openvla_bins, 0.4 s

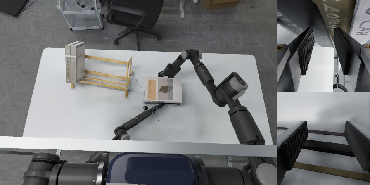R 173 -89 1356, -27 37 89, 96 17 22, 48. L 152 87 1251, 81 -43 39, 23 -38 -90, 26. Camera 1269, 1 -34 -94

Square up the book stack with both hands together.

128 129 127 128 128 128 170 128 126 129 128 128 128 87
